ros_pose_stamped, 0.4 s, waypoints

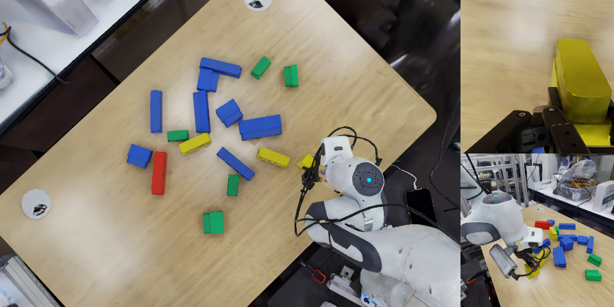R 394 -86 85, 21 3 -98, -9 100 1, 32. Camera 520 119 1339, 5 -5 -100, -71 -70 0
pose: {position: {x: 0.3940, y: -0.0856, z: 0.0851}, orientation: {x: -0.042, y: 0.993, z: 0.009, w: 0.106}}
gripper: {position: 0.0315}

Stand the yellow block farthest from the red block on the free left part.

pose: {position: {x: 0.3880, y: -0.0804, z: 0.0854}, orientation: {x: -0.042, y: 0.994, z: 0.007, w: 0.104}}
gripper: {position: 0.0002}
